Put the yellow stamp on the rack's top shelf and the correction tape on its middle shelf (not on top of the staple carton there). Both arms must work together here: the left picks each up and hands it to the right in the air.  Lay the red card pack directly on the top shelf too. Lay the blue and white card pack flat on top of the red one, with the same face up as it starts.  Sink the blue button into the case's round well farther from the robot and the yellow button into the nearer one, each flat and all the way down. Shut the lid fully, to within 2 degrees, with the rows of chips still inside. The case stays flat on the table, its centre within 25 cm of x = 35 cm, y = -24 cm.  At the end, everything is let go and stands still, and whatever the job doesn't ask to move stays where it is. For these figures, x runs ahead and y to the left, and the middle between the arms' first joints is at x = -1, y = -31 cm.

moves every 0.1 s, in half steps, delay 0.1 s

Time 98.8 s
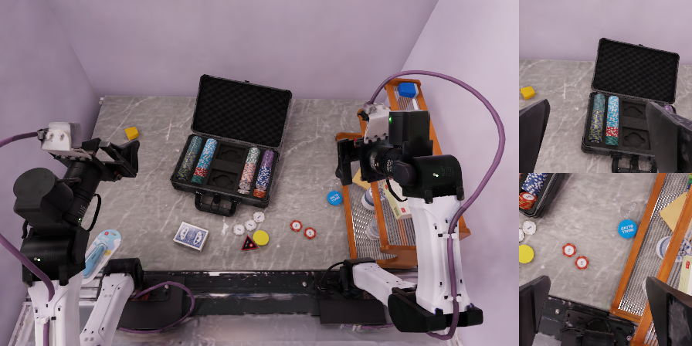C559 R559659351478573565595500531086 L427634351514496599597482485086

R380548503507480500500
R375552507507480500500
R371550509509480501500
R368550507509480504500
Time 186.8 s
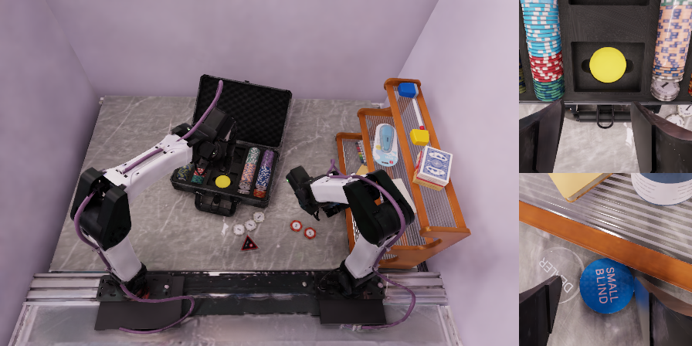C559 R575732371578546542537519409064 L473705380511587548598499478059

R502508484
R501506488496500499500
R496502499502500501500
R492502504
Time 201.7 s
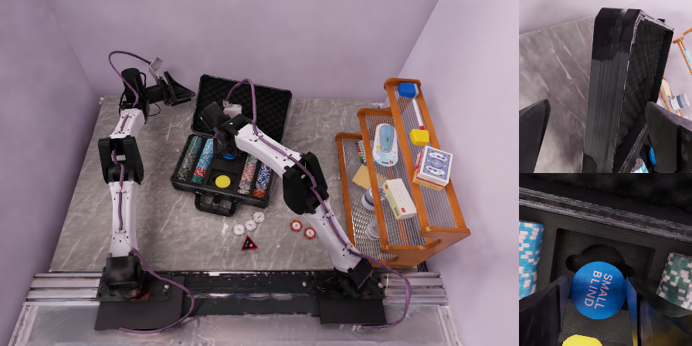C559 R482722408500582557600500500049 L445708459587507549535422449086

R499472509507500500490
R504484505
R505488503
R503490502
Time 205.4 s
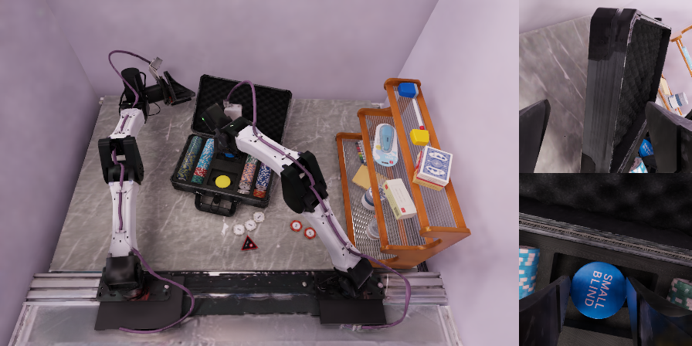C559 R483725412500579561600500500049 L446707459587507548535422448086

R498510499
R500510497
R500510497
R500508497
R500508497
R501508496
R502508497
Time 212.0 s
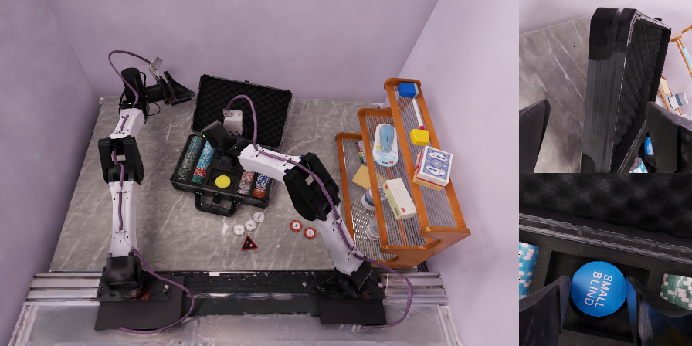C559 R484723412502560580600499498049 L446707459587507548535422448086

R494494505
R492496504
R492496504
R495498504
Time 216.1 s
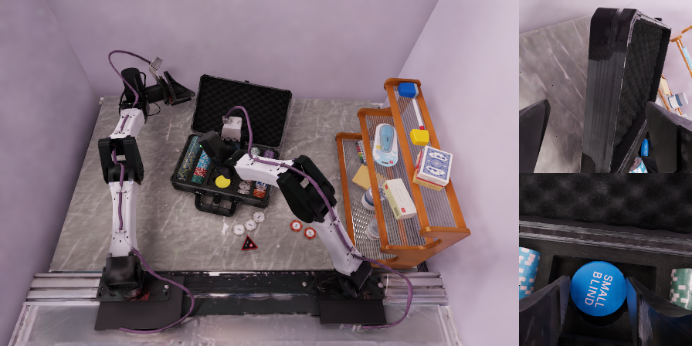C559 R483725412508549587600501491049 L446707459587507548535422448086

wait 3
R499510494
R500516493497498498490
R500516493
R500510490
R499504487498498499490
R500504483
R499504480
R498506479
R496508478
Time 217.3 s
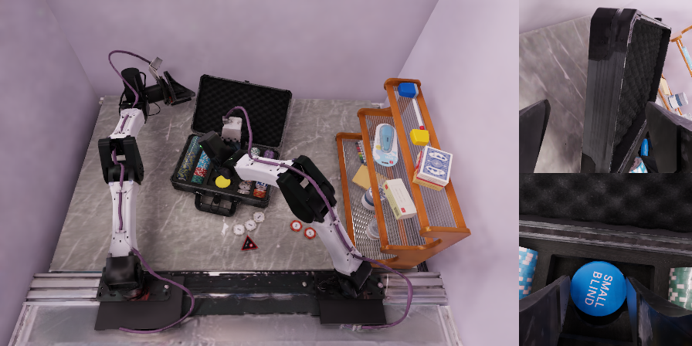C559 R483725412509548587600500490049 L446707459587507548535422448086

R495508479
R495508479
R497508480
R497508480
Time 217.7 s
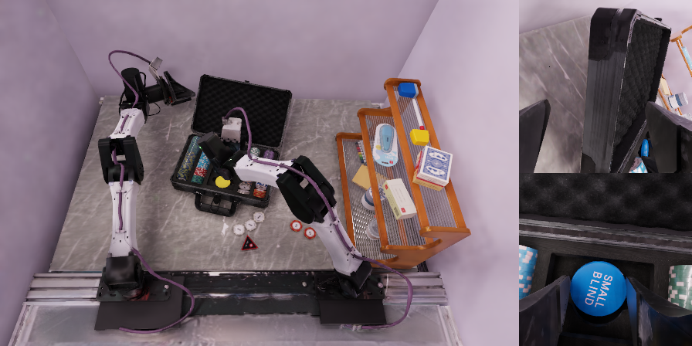C559 R483725411509548587599500490049 L446707459587507548535422448086

R495508482
R497508480
R495508482
R497508483
R496506488
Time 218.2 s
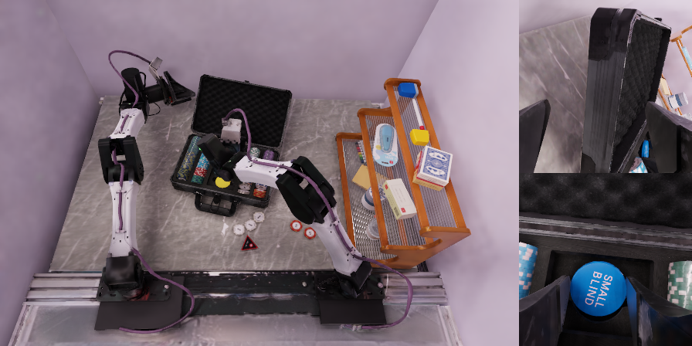C559 R483725410509547588599500489049 L446707459587507548535422448086

R499506492
R498504496
R498504496
R498504496
R498504496
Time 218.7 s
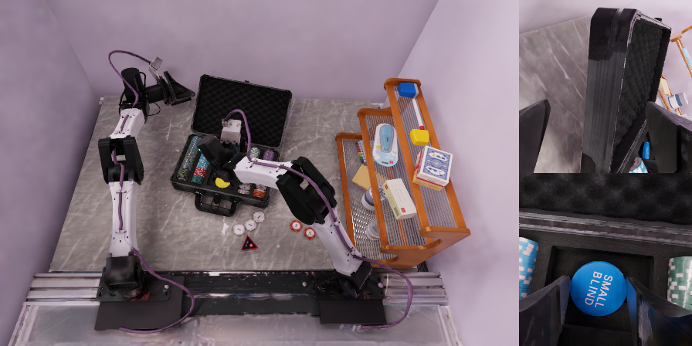C559 R483725410509548587599500490049 L446707459587507548535422448086

R498504499
R498504499
R498504499
R498504499
R498504499
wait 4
R498504499499500502514
R498504499499500502510
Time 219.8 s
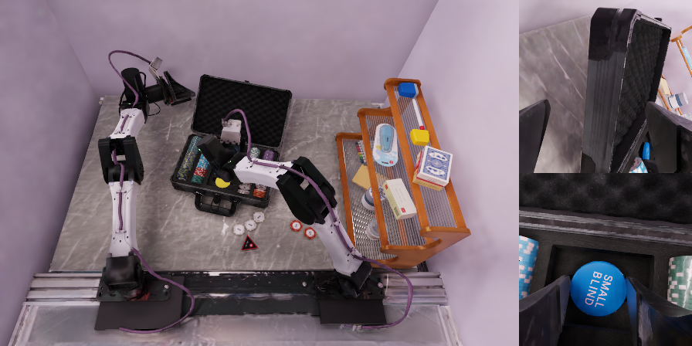C559 R483725409509548587600500490050 L446707459587507549535422448086

R498504499499500502508
R506504502
R506504502
R506504502
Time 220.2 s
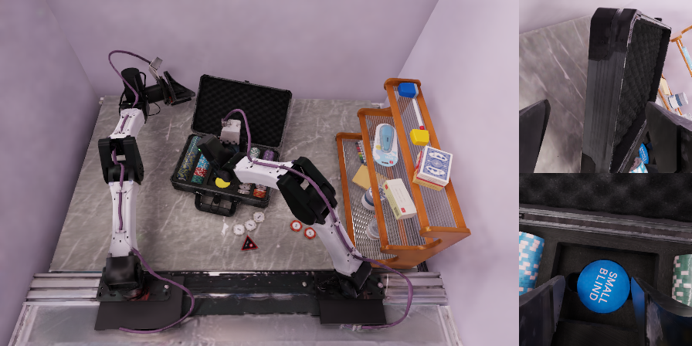C559 R482725409507549587600502491059 L446707459587507549535422448086

R506504502
R506504502
R506504502
R506504502
R506504502
R506504502
R506504502
R506504502
R506504502
R506504502
R506504502
R506504502
R506504502
R504474505503502500500 L523498499
R501444506504502501500 L547496499
R501440506 L546496498
R501420508508504503500 L564500499
R505400511512504504500 L582496499500502500500
R517382500513506502500 L577472495511504505500
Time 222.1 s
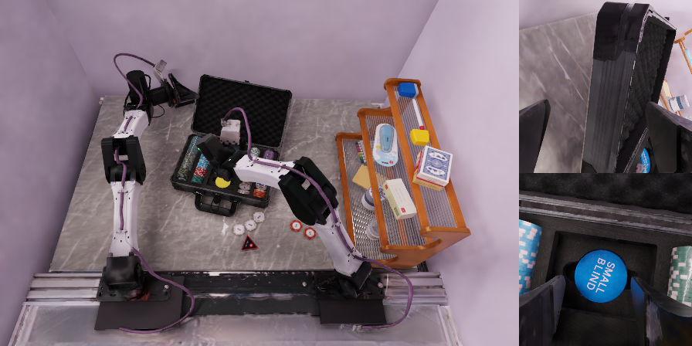C559 R483725406506555584600499493059 L451710460587508549535421450086

R530366489514504500500 L567454489520506509500
R544356482518504503500 L542442478530510516500
R556350483521504508500 L521422473543512523500
R546364501525506510500 L509418477542510520500
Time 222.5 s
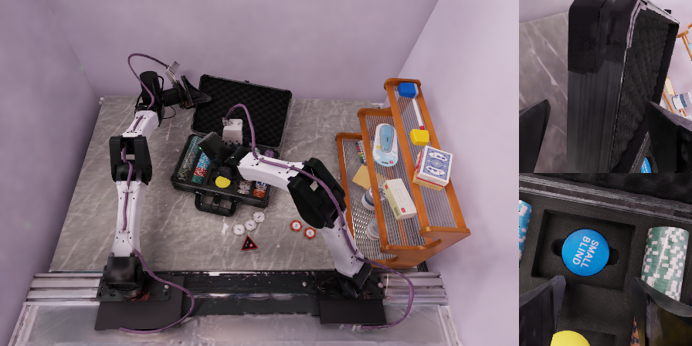C559 R488719398506560580600494496059 L459709458588509546537425445086

R554378506526504511506 L507420473542510520500
R560394508527502510506 L510434465539512521500
R570408505524500507505 L509444463538514519500
R571394514529498511500 L512428455542518520500
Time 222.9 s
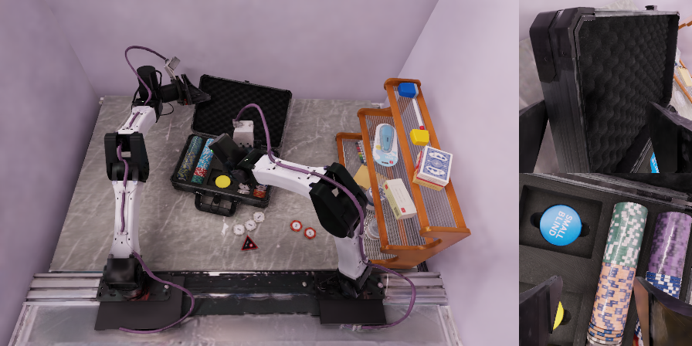C559 R496715391505563578600494499064 L458705456588510547542437435087

R568380521533498516500 L511416449545522520500
R563384522534498514500 L514408446545524520500
R562386519534498514508 L514400439546526518500
R562390519532496513508 L515398434549528517500
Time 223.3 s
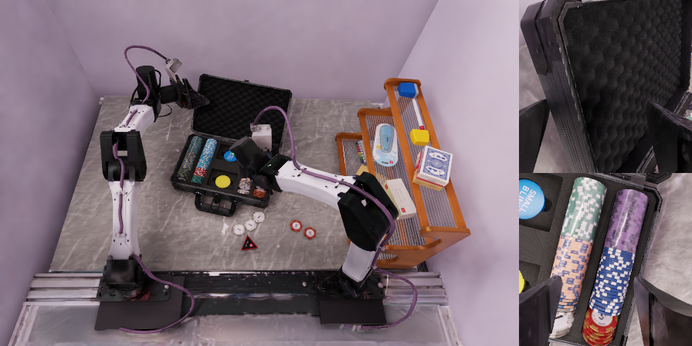C559 R508710385500565576600495504065 L457705454587514547547450427087

R562400519531498512506 L515400434547528516500
R566398517532498510500 L512404430547530516500
R570398515532496510500 L513410426547530516500
R567406513530496506500 L513412426546530515500
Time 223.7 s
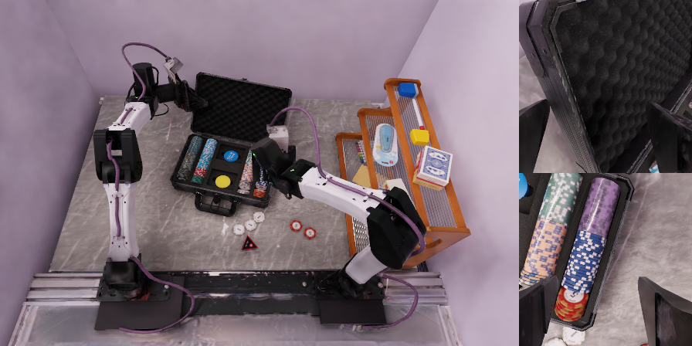C559 R517706380495565576600498508072 L456700449588517545548467419087

R572404512530496506508 L513414423546530515500
R574406510528496505507 L514420422546530515500
R573416508526496501506 L517428424544528514500
R577418505526496501500 L517444424543528516500
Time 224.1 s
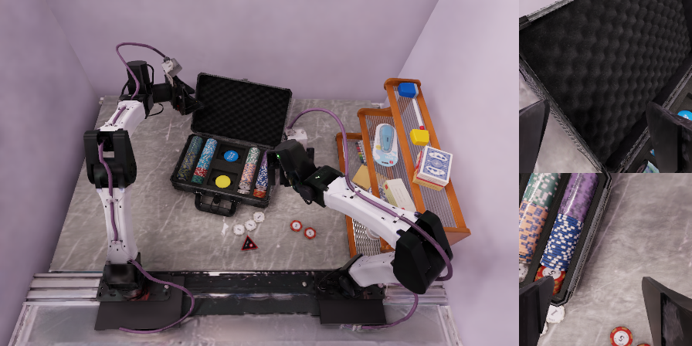C559 R528701374489565575599501513079 L455693443589517543545487412087

R579420502524494500500 L511462429540524516500
R575426504526494498500 L507480434534520517500
R579422502526494498508 L503488433533518519495
R579420502525492496508 L500486431537516521495
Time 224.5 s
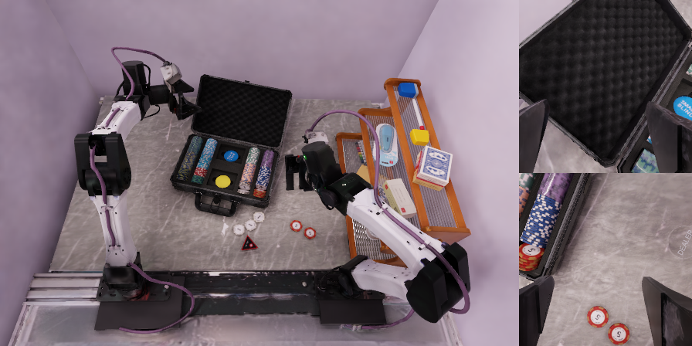C559 R540697368484565574598504518081 L455688434590518539538509408086

R574424506525492496506 L499484436533514519500
R553432518526496494500 L494486429538512522500
R528442527526496494500 L489490429541510524500
R513448536527500492500 L485504418545510530492
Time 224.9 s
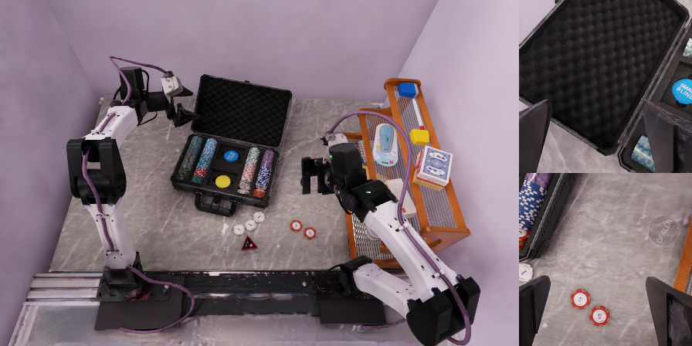C559 R548694364481566573598505520086 L455687427590520537532526409082

R514446542527502492500 L482508418549508532492
R515444545529506494500 L476516419550508533490
R515442548531506495500 L473526420550506533495
R514442546532508496500 L473536424553506533492
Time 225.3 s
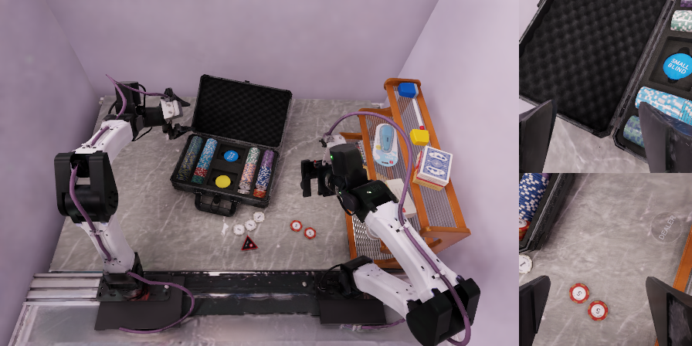C559 R548694363480568571597504524086 L453689415589525539524548415072

R512442545530508499500 L474542425555506534495
R507444542529508501500 L474548433557506533491
R503450534522506503500 L472550439557504533494
R497462525518504505500 L481532462546504525500
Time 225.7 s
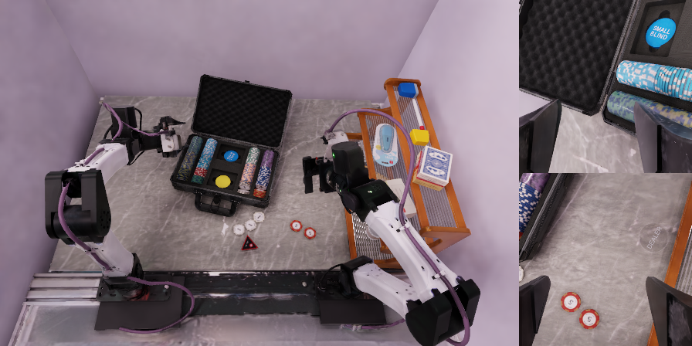C559 R549691367483563576597500522086 L449697403586529543514567427063

R495478514511502505500 L480536469543504523500
R497492505 L481542472544506521500
L481552465539506521500
R498508496 L481564465535506520500
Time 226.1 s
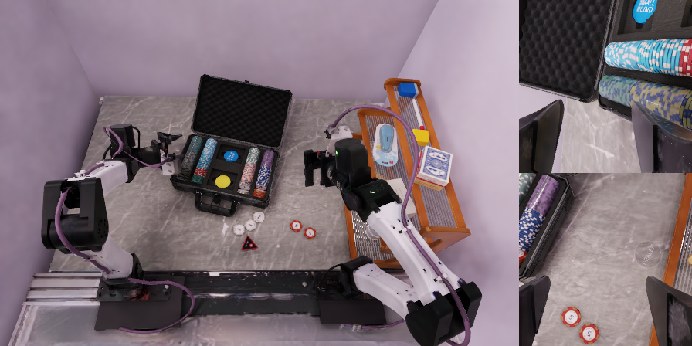C559 R549686370483556581598500521086 L446705397583530547505580440061

R498510496 L483558476532506518500
R498510496 L483554483527506514500
R498510496 L479538495522506511505
R498510496 L477514505520506509505
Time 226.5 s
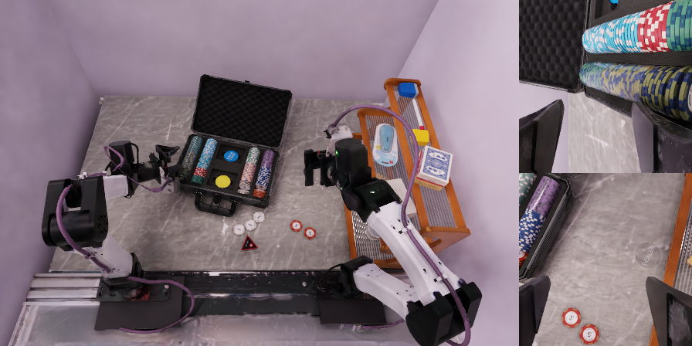C559 R549686370483556581598500521086 L442714394581531550498587451061

R498510496 L474500506515506506500
R498510496 L476498503510506503500
R498510496 L482496502506508499500
R498510496 L492498497501510496500
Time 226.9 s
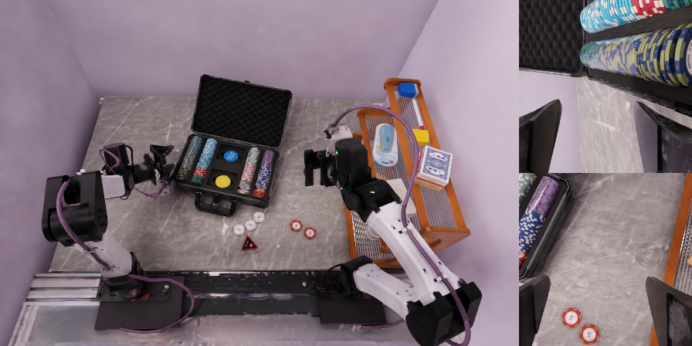C559 R549686370483556581598500521086 L437715396578531554494590458065

R499510494 L497498493499510494500
R500508497 L498500489497510493500
R500508497 L496502488496510492500
R500508497 L494500488496510492500
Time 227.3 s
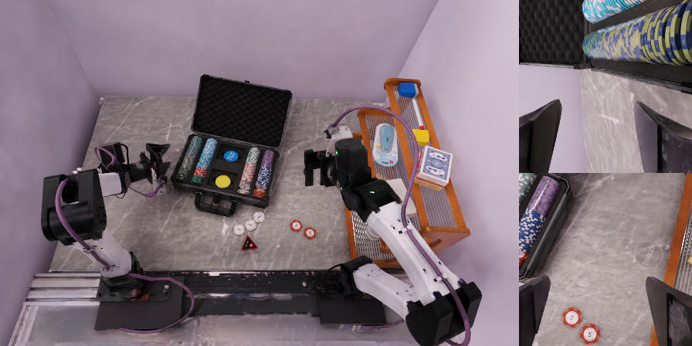C559 R549686370483556581598500521086 L434714396578531554492591459065

R500506497 L495500489496510492500
R500504497 L502500487496510492500
R501502498 L509502487496510492500
L513502485496510492500
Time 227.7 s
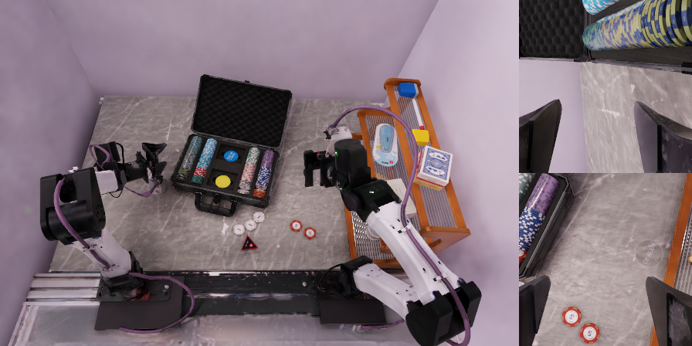C559 R549687369483557580598500521086 L431714397578531554492591459065

L514500488497508490500
L513500489497508490500
L513498489497508490500
L511498491496506492500
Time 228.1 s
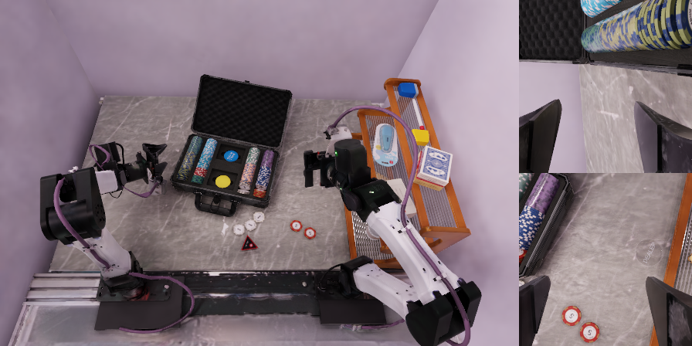C559 R549687369483557580598500521086 L432715396579531553492591459065

L507498493496504495500
L504498498
hold
hold
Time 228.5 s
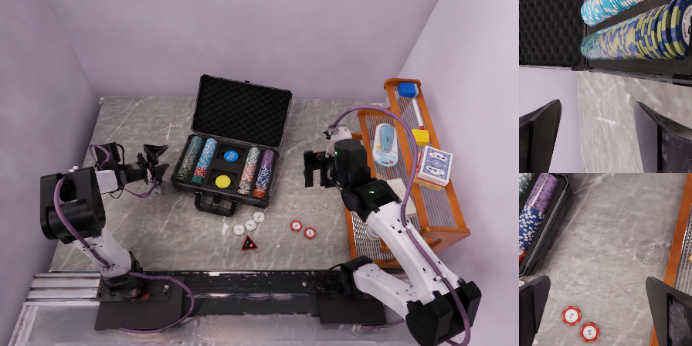C559 R549687369483557580598500521086 L433714395581529551494590458065

hold
hold
L483484496487494491500
L469466492474488482500
L454456485460484474508
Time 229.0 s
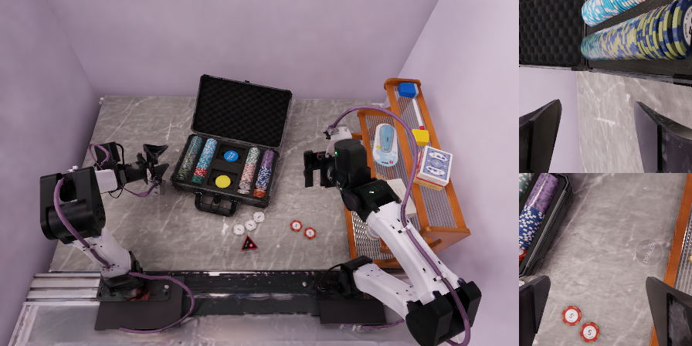C559 R549687369483557580598500521086 L432714395581529551495589455065

L453452477450482467508
L461464465440482460510
L467484457431482456505
L473490449427482454507
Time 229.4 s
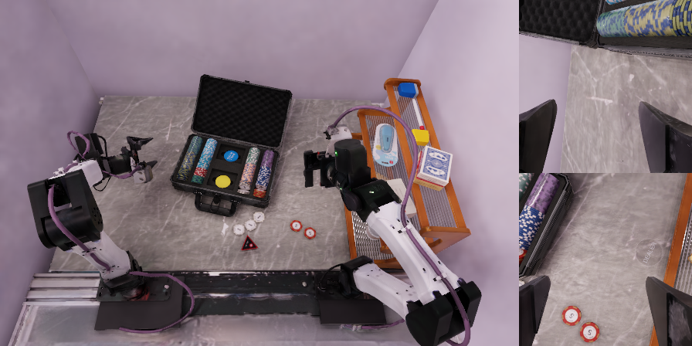C559 R549687369483557580598500521086 L423707395579529553511580441075

L474486447427482454500
L488494455443488462500
L504504463458494473500
L515512472474498482500
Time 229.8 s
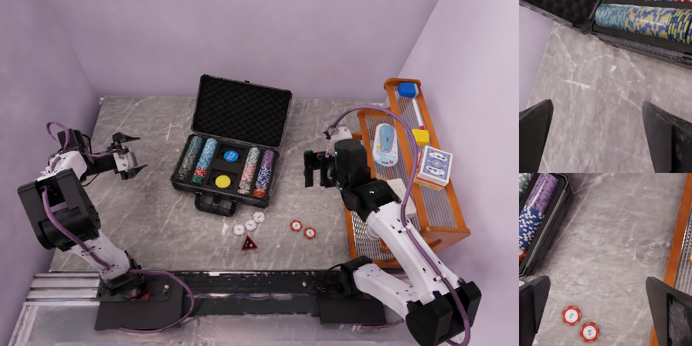C559 R549687369483557580598500521086 L416703391579530553529559425080

L515510479482500487500
L512506486490500490500
L510504490493500493500
L507504493495500494500
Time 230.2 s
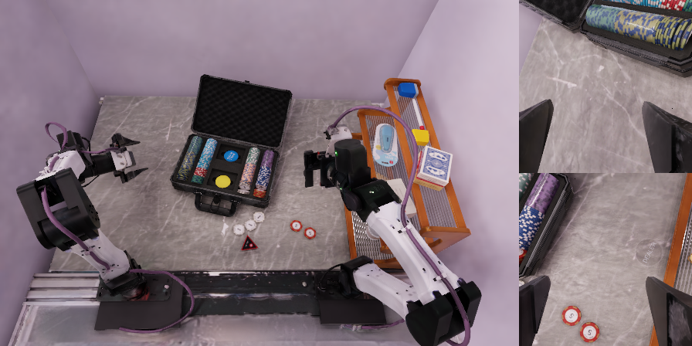C559 R549687369483557580598500521086 L417704389580530552532552421080

L506504495
L506504495
L505504496
L505504496
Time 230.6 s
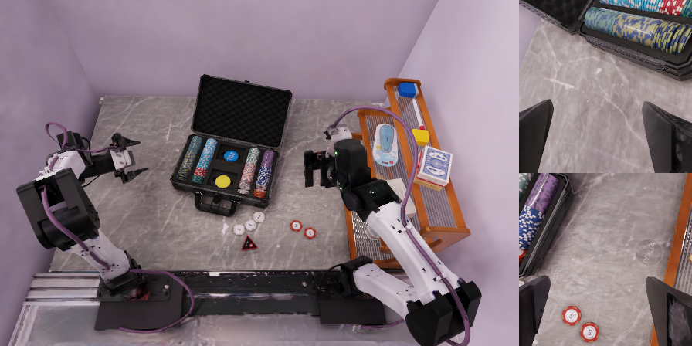C559 R549687369483557580598500521086 L417704389581529552533550420080

L502504497
L504504498
hold
hold
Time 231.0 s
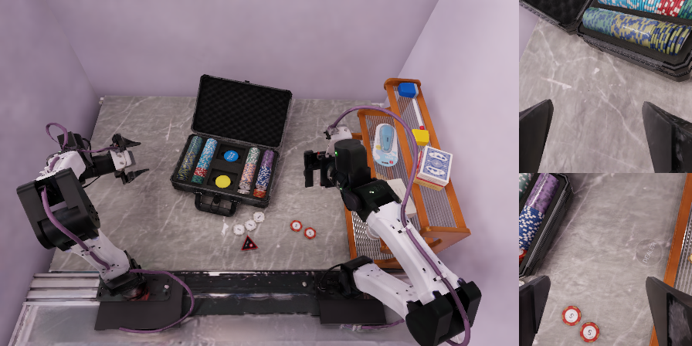C559 R549687369483557580598500521086 L418705388581529551534549420080

hold
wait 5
L510492544476496483500
L525486586452492464500
L537480624429490448500
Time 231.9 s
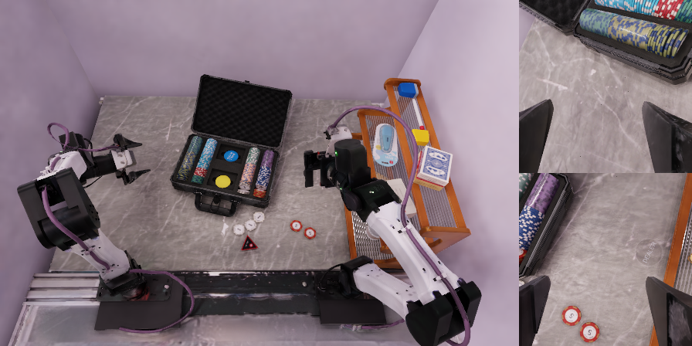C559 R549687369483557580598500521086 L419705389582529550535544417080

L538474640421486439500
L536468636414482434500
L537466631411480432500
L539464633409480431505
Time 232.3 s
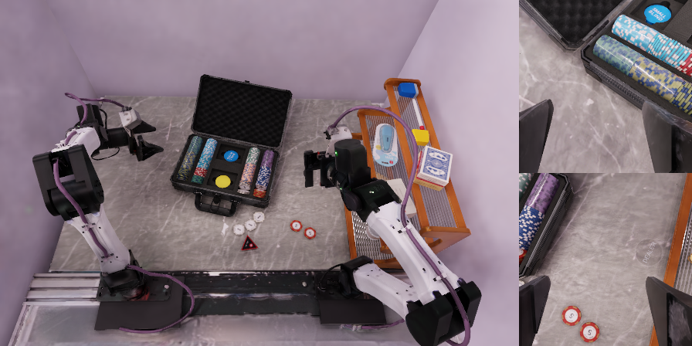C559 R549687369483557580598500521086 L426704409587523543545501410080

L541460637408482430505
L543462640412482433505
L545464644416484436500
L545476644429486445500
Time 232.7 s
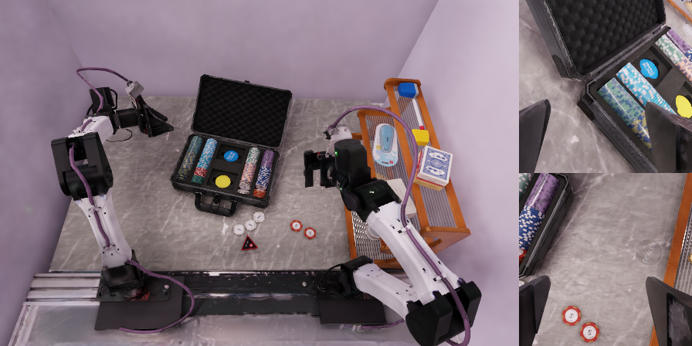C559 R549687369483557580598500521086 L432703425589515542544453423085

L546486643442486454500
L546502633461488468500
L540514617477488481500
L533516606491488491500
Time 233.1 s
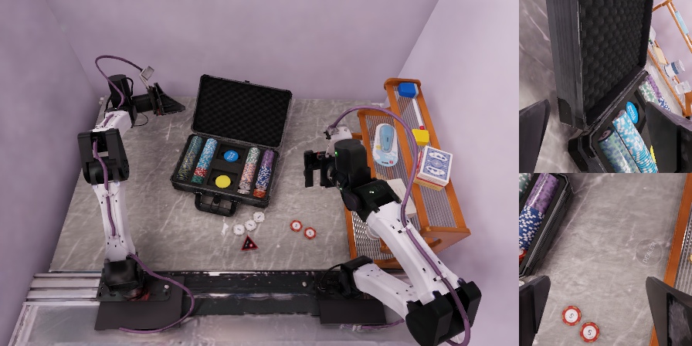C559 R549687369483557580598500521086 L442706445592508539530423443086

L529516601500486497500
L531512578503486500500
L536510553499484502500
L540502533496484502500
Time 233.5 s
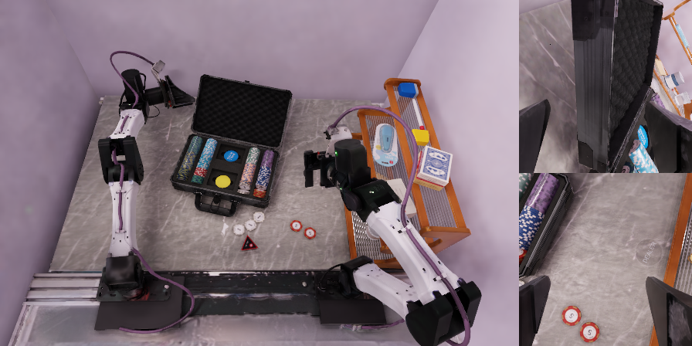C559 R549687369483557580598500521086 L448709455592506538529423443086

L544488528499484502500
L544490528503484502500
L541492529503484502500
L541490529508484503500
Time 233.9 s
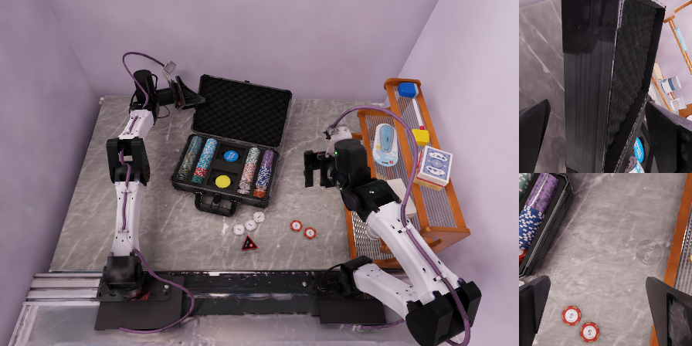C559 R549687369483557580598500521086 L457710455592507538528420446086

L540484531510484503500
L524482532512484504500
L508484530510484503500
L494484530510484503500
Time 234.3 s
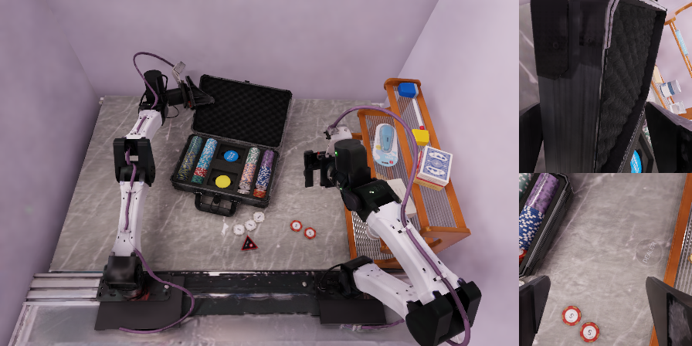C559 R549687369483557580598500521086 L465710455592507537528420447086

L484484530510484503500
L484484530512484504500
L484484530512486504500
L484484526512486504500
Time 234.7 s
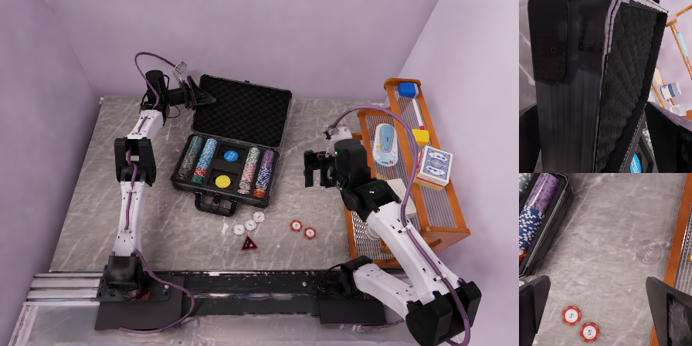C559 R549687369483557580598500521086 L464710456591508540529420448086

L488484521510490503500
L491496513506494502500
L493498507
L496500502
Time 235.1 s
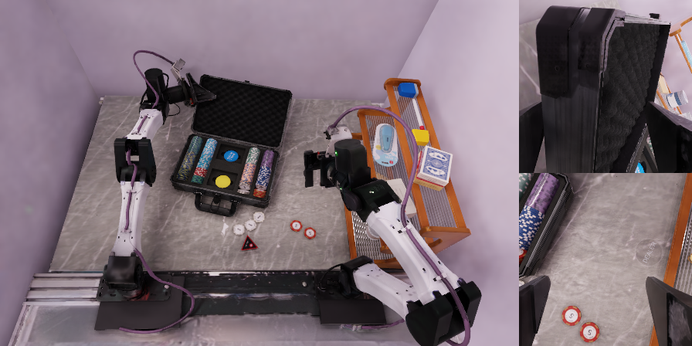C559 R549687369483557580598500521086 L464708459590507543532422446086

L498504499
L500512497
L500512497
L500512497
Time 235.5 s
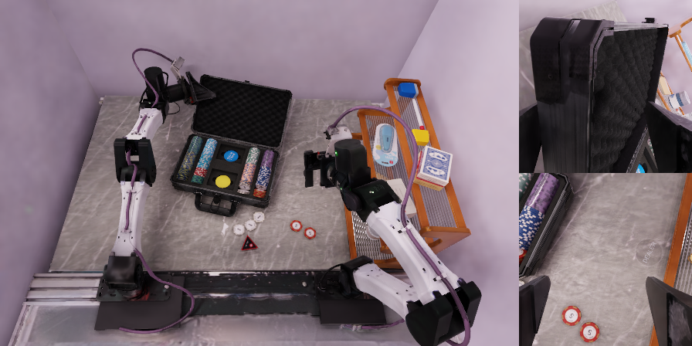C559 R549687369483557580598500521086 L464707459590506544533424444086

L500512497
L500508497
L500504497
hold
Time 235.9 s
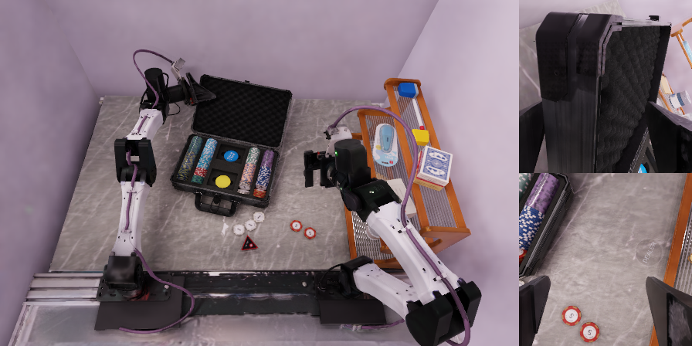C559 R549687369483557580598500521086 L464708459590507544533423445086

hold
L501486491508502506500
L502472484517506510500
L503460478525510513500
L504430473533512516500
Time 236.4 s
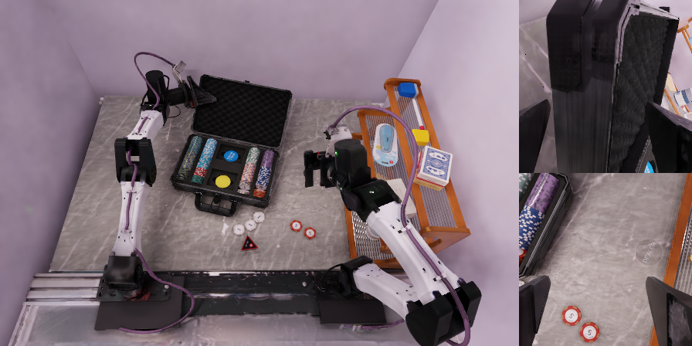C559 R549687369483557580598500521086 L464712458590509543534424444086

L504404471542514517500
L504396466546516518500
L504404463546516518500
L504416459543516518500
